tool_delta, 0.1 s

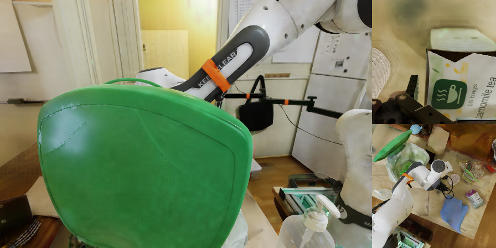R -89 375 463, 0 100 0, 20 0 -98, 89. Camera 465, 0 35 94, 100 1 0

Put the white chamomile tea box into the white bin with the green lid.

R499500501500501500497
